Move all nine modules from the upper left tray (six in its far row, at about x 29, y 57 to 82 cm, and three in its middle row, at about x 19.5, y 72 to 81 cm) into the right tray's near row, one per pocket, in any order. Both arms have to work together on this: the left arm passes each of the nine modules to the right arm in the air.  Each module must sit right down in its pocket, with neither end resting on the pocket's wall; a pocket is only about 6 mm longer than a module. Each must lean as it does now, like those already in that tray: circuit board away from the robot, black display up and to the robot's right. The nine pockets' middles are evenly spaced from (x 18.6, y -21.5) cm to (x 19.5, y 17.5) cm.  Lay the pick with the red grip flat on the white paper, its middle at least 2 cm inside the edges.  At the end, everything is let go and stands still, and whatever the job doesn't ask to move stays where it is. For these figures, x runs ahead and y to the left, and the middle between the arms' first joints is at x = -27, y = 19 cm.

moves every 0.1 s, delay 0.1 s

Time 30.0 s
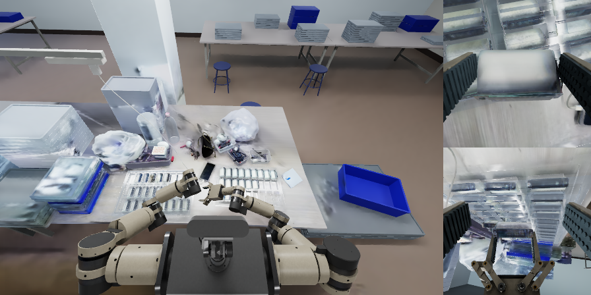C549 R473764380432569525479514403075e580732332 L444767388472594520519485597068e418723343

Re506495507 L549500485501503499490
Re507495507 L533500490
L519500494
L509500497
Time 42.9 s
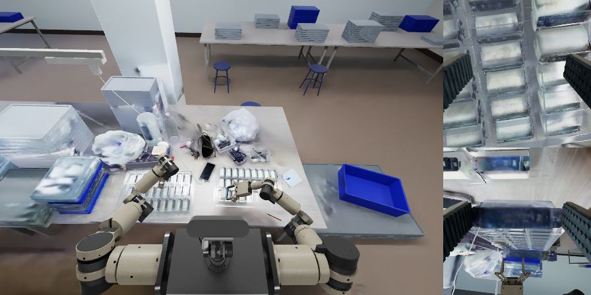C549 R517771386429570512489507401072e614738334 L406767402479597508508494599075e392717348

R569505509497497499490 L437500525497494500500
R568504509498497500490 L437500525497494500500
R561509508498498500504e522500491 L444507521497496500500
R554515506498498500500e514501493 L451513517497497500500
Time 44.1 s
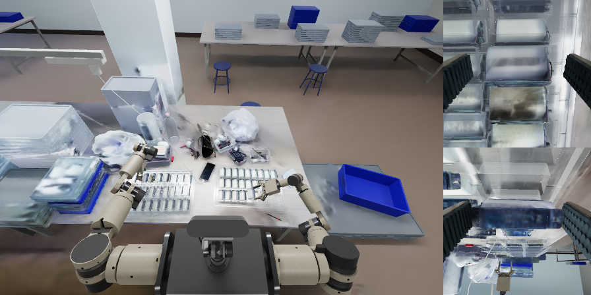C549 R558781391429570504497502400072e634737329 L368775417479598499498500600075e385696353

R500500500500500500490
R499506500 L498508500500499499500
R498513501501500499504 L496515500
R498515500 L496515499
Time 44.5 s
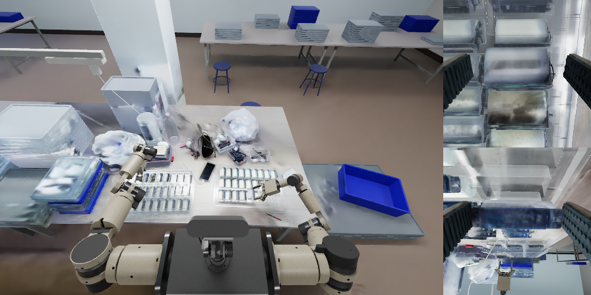C549 R558783391429571504496502400072e633738328 L367777417480598499498500600075e386695353

R497515499500500500490 L497514499
R497514500 L499507500500500500484
R498511500500500500504 L500501500500500500484
R499506499500500500514 L500500500500500500488
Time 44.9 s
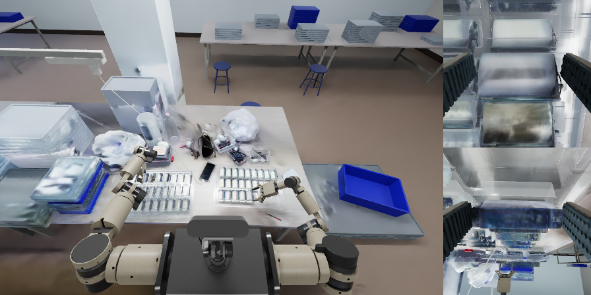C549 R557789391430571504496503400072e632740327 L366781417480598500498500600070e387696353

R499502499500500500505 L500501500500500500492
L500500500500500500492
L500500500500500500492
hold
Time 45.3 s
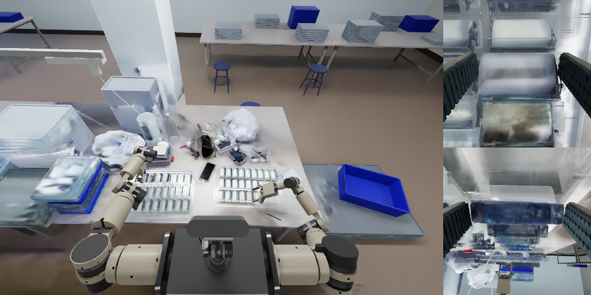C549 R557790391430571504496503400075e632740327 L366781417480598500498500600068e387695353

hold
R502493500 L501492500
R505485500 L501485500
R500478499 L505473499
R494474498 L509464498e483505497
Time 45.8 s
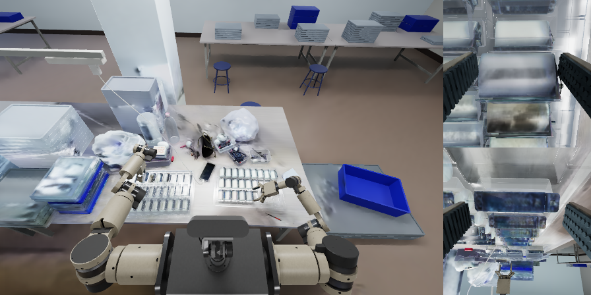C549 R557785391430571504496502400075e632739328 L367776416480598499498500600068e386696353

R474480497501502500500 L525478492501502500490
R455487496502503500500 L541489486502503500490
R443489492502503501500 L552499481503504499490
R437488491502503501500e463511502 L560502479503505499490
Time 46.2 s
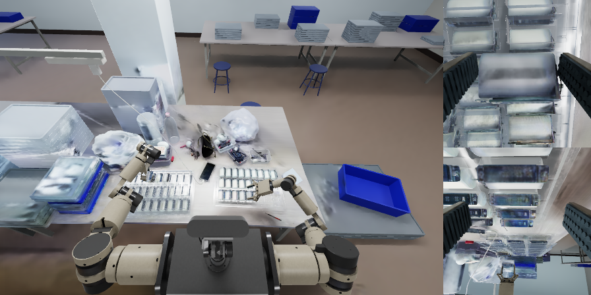C549 R546778389430571507493504400075e630739329 L378767413480598501500499600068e381703351

R435488490502503500500e457508503 L562502477502505500490
R434487491502503500500 L562502477502504500490
R434487490503503500500 L563502478503504499490
R434487491503503501500 L564501477503505499490
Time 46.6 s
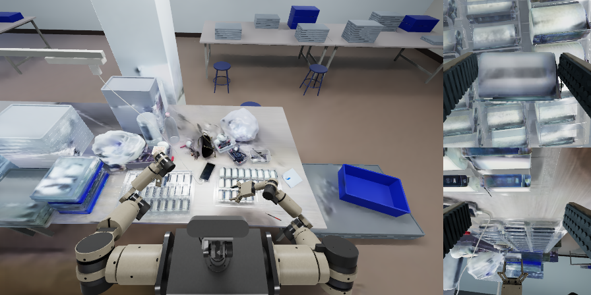C549 R515772385430570515487508401075e610742330 L408768402480598507507494600068e391716349

R434487490502503501500 L564501476502505499490
R435487491502503500500e447491498 L564501477502505499490
R440488491502502500500e452488497 L564500477503505500490
R447489492502502500500 L563500476503505500490
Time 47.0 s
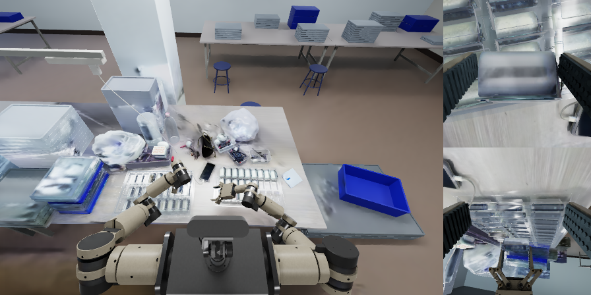C549 R487767382431569521481512402075e589739330 L436768392482598512515490598068e408721346

R465493494502502500500 L557501479502504499490
R480495496 L551501481502504500490
R490498498e499492506 L536500486501503500490
R498499500e506494508 L521499492
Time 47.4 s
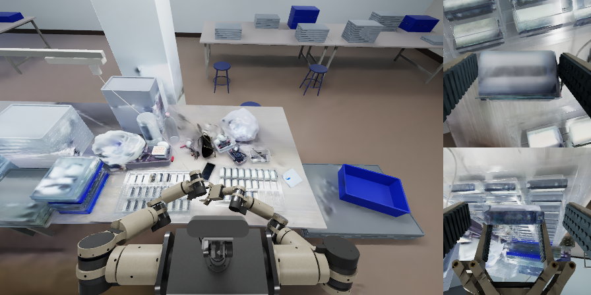C549 R473764379431569524479513403075e578734330 L459768383483597517521487597068e423721343

R501500502 L510500497
L502500499e503503497
hold
hold
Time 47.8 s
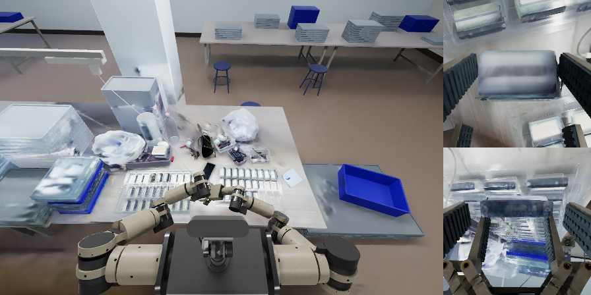C549 R473764380432569524479514403075e579733332 L463768382483597517521487597068e427720341

hold
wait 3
R495506501
R491511503499500499500
R491510502
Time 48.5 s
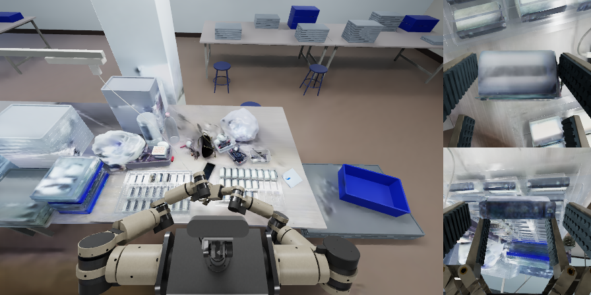C549 R471766380432569524479513403075e579733331 L463768382483597517521487597068e427720341

R492507503
R496504502500500500489e502494506
R499501500501500500489e506494507
R501501501501500500491
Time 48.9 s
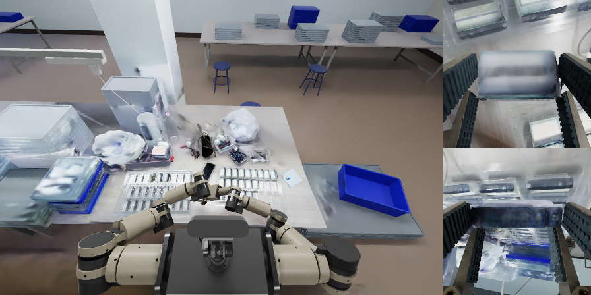C549 R468768381432569524479513403073e577730332 L463768382483597517521487597068e427720341

R500501500500500500493
R500501500500500500493
R500500500500500500493
L500500500501500500514
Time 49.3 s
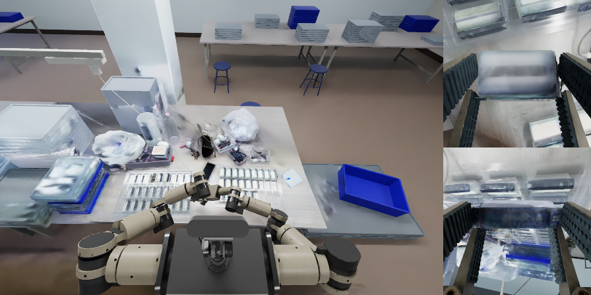C549 R468768381432569524479513403072e578730333 L463768382483597517521487597068e427720341

L500499500501500500509
L494497500500500500507
L487495500
R508501500e510499506 L475496505
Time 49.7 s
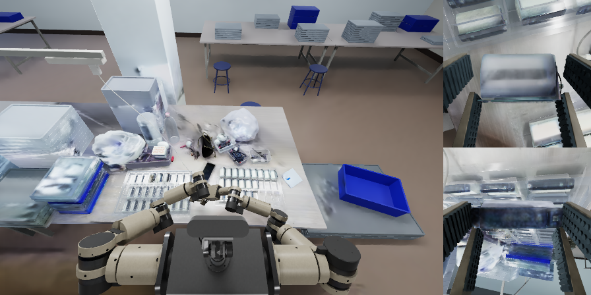C549 R468768381432569524479513403072e579730333 L461767382483597517521487597075e425721342

R516501501499499500490e517501507 L465496510499498500500
R534502504499498499490 L454498518498496500500
R549503505499498500504 L447500525498496500500
R560505507498498500500 L444501527498495501500
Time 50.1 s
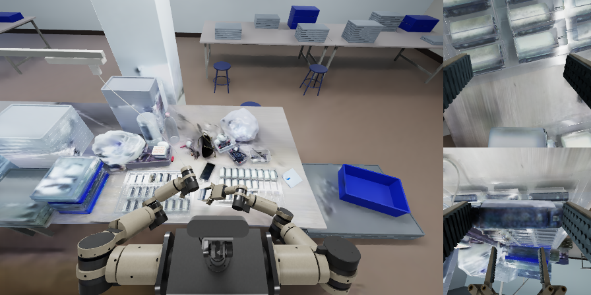C549 R479769382432570522481512403072e588732335 L444766388483597514518489598075e414722345

R565504506498497500490 L443501527498494501500
R567504507498497500490e545515491 L443500527497494501500
R567504507498497500504e540514488 L443500527497495501500
R566503506498497501500 L443500527498495501500
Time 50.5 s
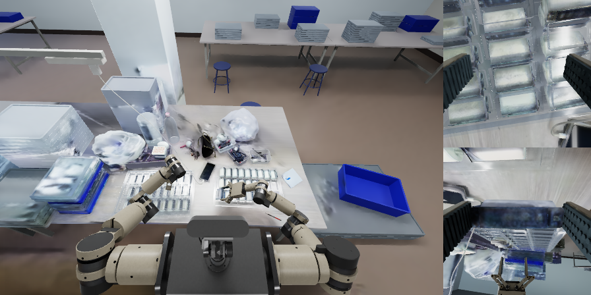C549 R508771384431570516486509401072e609738334 L420767399481598508510494599075e399717349

R568505508498497500490 L442500527498494501500
R567504507498497500490 L443500526497495501500
R567503507498498500504 L443501526497495501500
R567504508498498500500e529498490 L451508521498495501500
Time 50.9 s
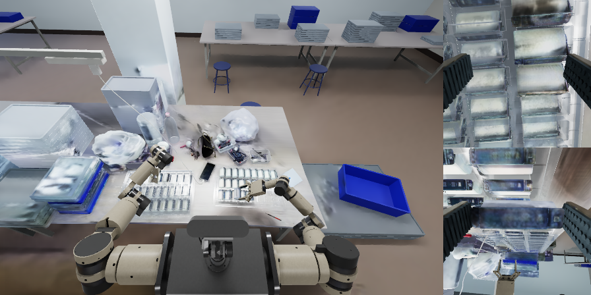C549 R534772387430570510491506401072e626738331 L398768410480598503503498600075e390709351

R568504508498497500490e524497492 L459514516499496501500
R558508506 L476514509
R550513506499498500504 L490512502
R530516503 L496507501
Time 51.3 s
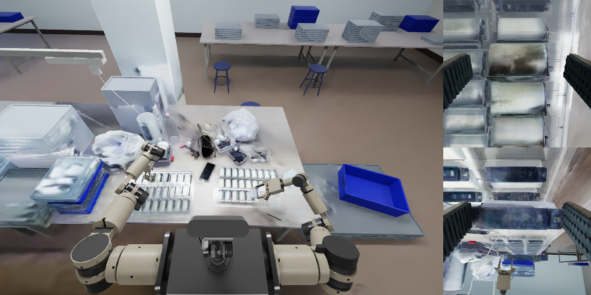C549 R565776390430571505496502400072e638737327 L380774417480598500497499600075e390698353

R511516502500500500490 L498502500e503497501
R503509500
R501502499500500500504
hold
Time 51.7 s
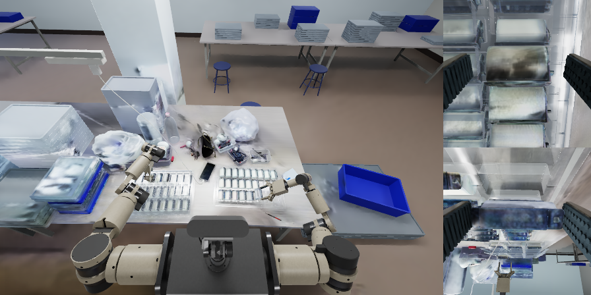C549 R570781390430571504497502400072e640736327 L380775417480598500497500600075e390698353

R500500500500500500490
hold
R500506501500500500504 L498508500499500499500
R499512501500500499500 L496516500
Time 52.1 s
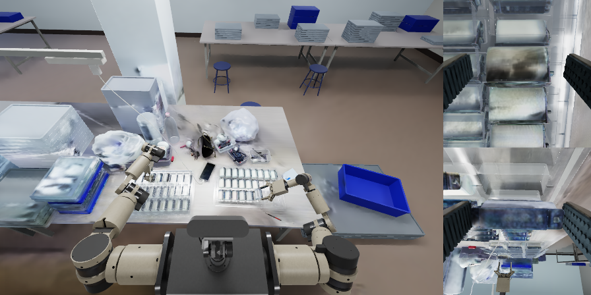C549 R570781391430571504496502400072e639737326 L379776417480598500498500600075e390698353

R497515500500500499490 L497514500e501503500
R496516500 L498513499e499505499
R497514500500500500504 L498507499500500500484e499505499
R498511499 L499502500500500500484
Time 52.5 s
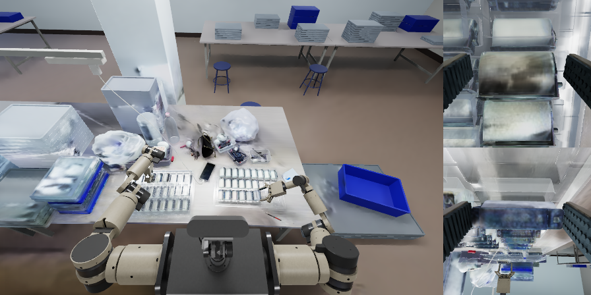C549 R569788391430571504496502400072e638738326 L378781417481598499497500600073e392697354

R499506499500500500514 L500501500500500500488
R500501500500500500505 L500500500500500500492
L500500500500500500492
L500500500500500500492
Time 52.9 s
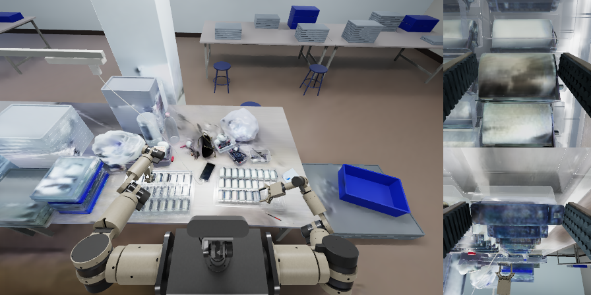C549 R569790391430571504496502400075e637739326 L378782417481598499497500600068e392697354

hold
hold
R502493500 L501492500
R504486500 L501484500
R500479499 L506472499
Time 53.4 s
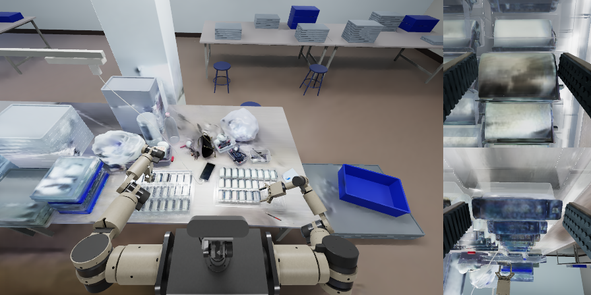C549 R569788391430571504496502400075e638738326 L378779417481598499498500600068e391697354

R495474499 L511464497501501500490
R476481498501502500500 L527477490502503499490
R458489496502503500500 L543492483502503499490
R445491493502502500500 L554500478503504500490
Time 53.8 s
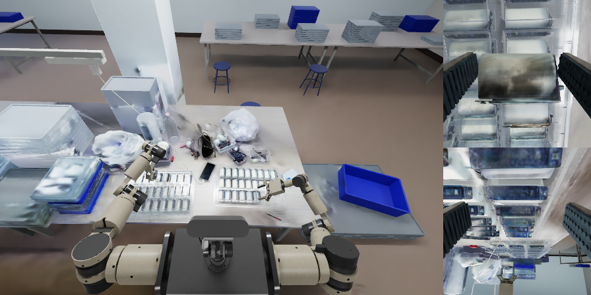C549 R562779390430571506494503400075e636738327 L388768413481598501500499600068e388703352

R438490492502502500500 L562501475503506500490
R436490492502503501500e462512504 L563502473503506500490
R435490492502503501500e457511503 L563502473503505500490
R435489492502502501500 L564502473503505499490
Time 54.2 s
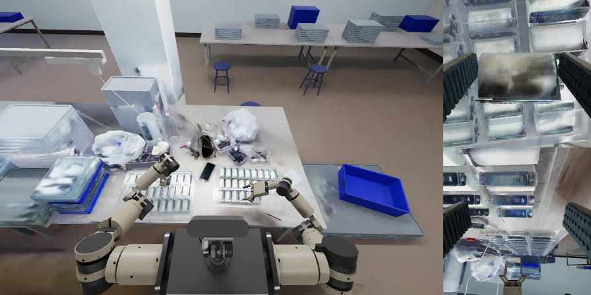C549 R535774387431571512489506401075e623742328 L414768402481598507507494600068e396715349

R434488492502502501500 L565501473503506499490
R436489492502503500500 L563501473503506500490
R435489492503503500500 L565500472503506500490
R435488492502502501500e448495499 L559500475502505499490
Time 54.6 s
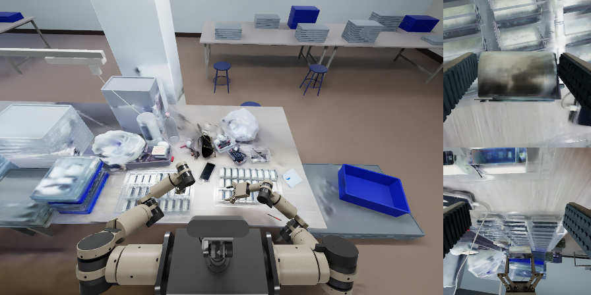C549 R507770384431570518484510402075e604742330 L442768391482597513516489598068e412720346

R435488491502502501500e447490498 L553500478502504499490
R442490492502503500500 L537500484502503500490
R448491493502502500500 L521500490
R464493495 L510500496
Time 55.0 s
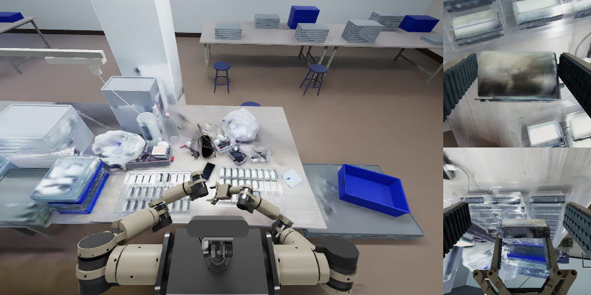C549 R481765381432569523480513403075e585738330 L462768383483597517521487597068e425720342

R479496496 L502500499
R491498499e498493505
Re504496505
hold
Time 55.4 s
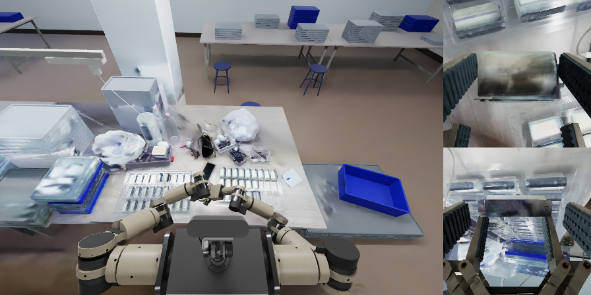C549 R473764380431569524480514403075e578734330 L463768382483597517521487597068e427720342

hold
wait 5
R495505502
R491510504500501500500
R491509503
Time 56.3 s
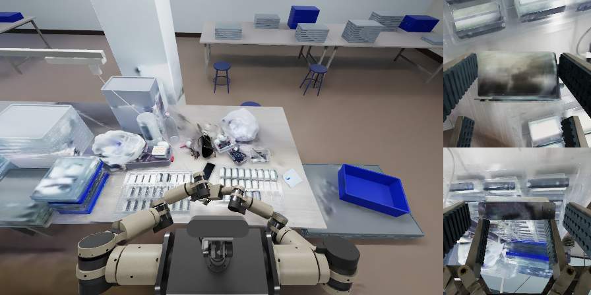C549 R471765380431569524479514403075e578733330 L463768382483597517521487597068e427720342

R492508502e499493505
R496505501500500500489e504493508
R500502501500500499489
R500500501500500500492
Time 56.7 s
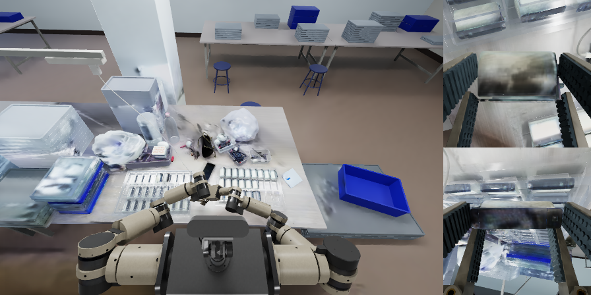C549 R469768381432569525479513403073e577731331 L463768382483597517521487597068e427720342

R500500500500500500493
R500500500500500500493
R500500500500500500493
L500500500500501500514
L500500500500501500509
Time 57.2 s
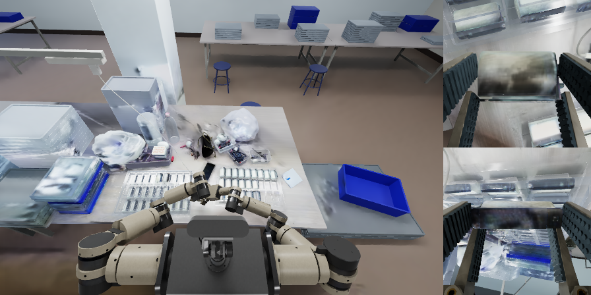C549 R469768381432569525479513403072e577731332 L463768382483597517521487597068e427720342

L494497500500500500507
L486495499
R508501501e512499507 L474496506500499500500
R515501501e519501508 L465497513499498500500
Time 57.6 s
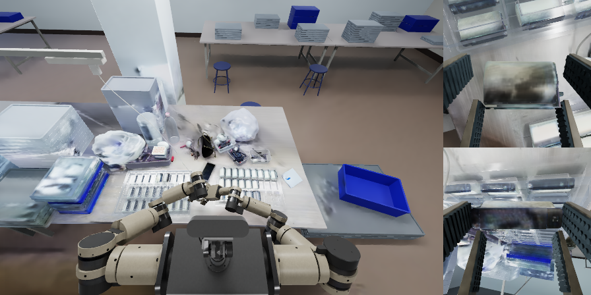C549 R469768381432569524479513403072e579731332 L459767382483597517521486597075e423721343

R533502503499499500490 L455498522497496500500
R547503503498498500490 L447500530497494500500
R557503506499498500504 L444501532497494501500
R564504506498497500500 L443501532497494501500
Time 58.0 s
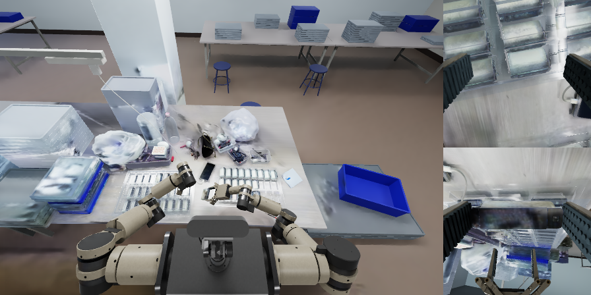C549 R485769382431569522481512403072e593735335 L438767393482598512514491599075e410719347

R566504506498497500490e544515491 L443500532497494501500
R566504507499498500490e540515487 L443500532497494501500
R564504505498498500504 L444500532497494501500
R567504506498498500500 L444501531496494501500
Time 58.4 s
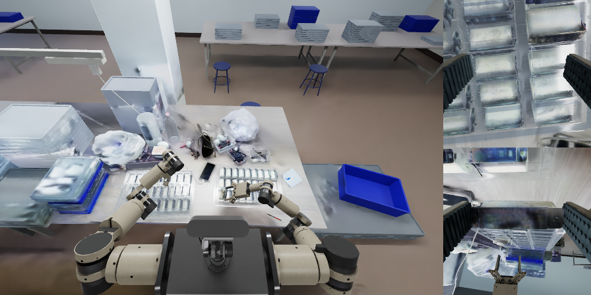C549 R514770385430570516486509401072e613740332 L413767407480598505506496600075e399710351

R567504506498498500490 L451508526497494500500
R566504506498498500490 L458514521498495500500
R565503506498498500490e530498490 L474514511
R567503507498498500504e526497491 L490510503
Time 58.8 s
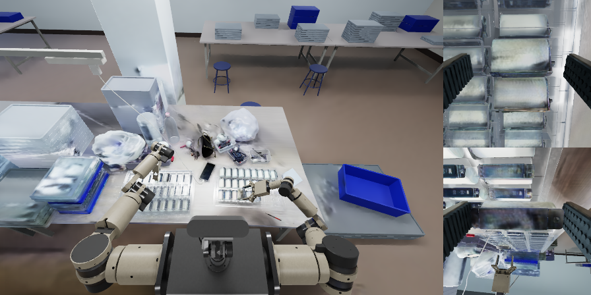C549 R543772387430570511491506401072e631739328 L394773417480598500498500600075e398696354

R565503506498498500500 L496507501
R565503506499498500490
R557508506499498500490
R549514505499498500504
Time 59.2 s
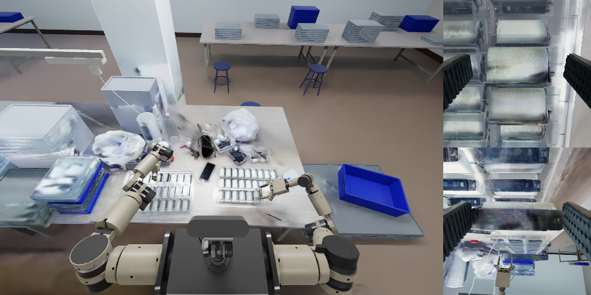C549 R571774389429570506495503400072e642736325 L392775418480598499497500600075e400693354

R528515503
R511515501499500500490
R503509500
R500502500500500500504e496504500
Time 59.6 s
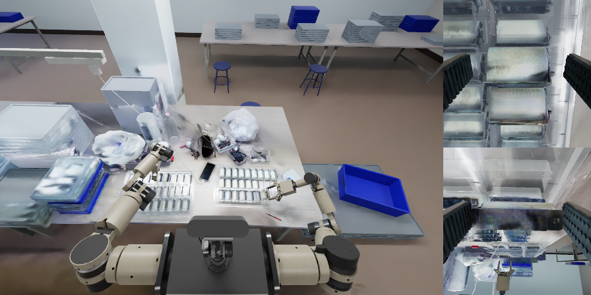C549 R582780390429570504496502400072e645735325 L392775418480598499498500600075e400693354

hold
R499500500500500500490
hold
R500500500500501500504
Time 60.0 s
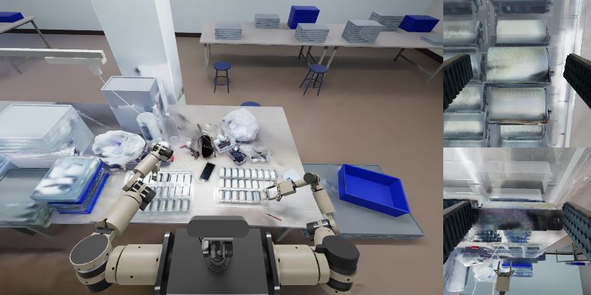C549 R582781390429570504497502400072e644735325 L392775418480598499498500600075e400693354

hold
R501500500500500500490
R500500500
R500500500500500500504
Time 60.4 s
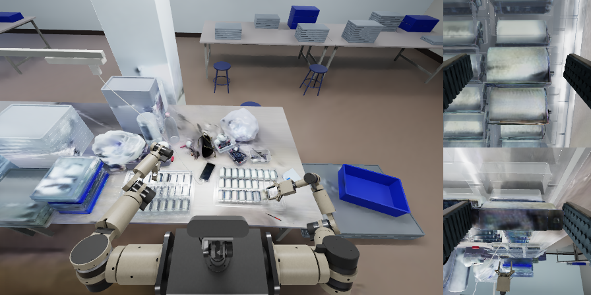C549 R582781390429570504496502400072e644735325 L392775418480598500498500600075e400693354

hold
R500500500500500500490
hold
R500506500500500499504 L498508500
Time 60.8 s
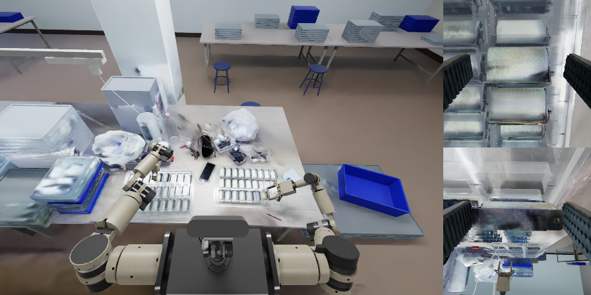C549 R582781390429570504496502400072e644736325 L392775418480598500498500600075e400693354

R500513500 L497516500500500498500
R499516500500500499490 L497516499
R498517499 L497514499
R497514499500500499504 L498508499499500500484
